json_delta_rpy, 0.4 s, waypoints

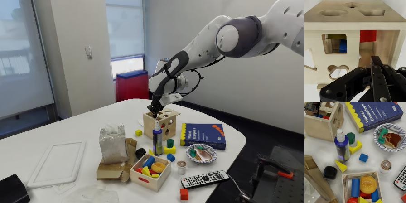R 779 -234 142, 26 -5 -96, 20 98 1, 1. Camera 155 523 610, 60 -71 -36, -77 -64 -3

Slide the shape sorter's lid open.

{"arm": {"position": {"x": -10.0, "y": -42.5, "z": -17.4}, "rotation": {"roll": -1.0, "pitch": -2.3, "yaw": -0.4}}}
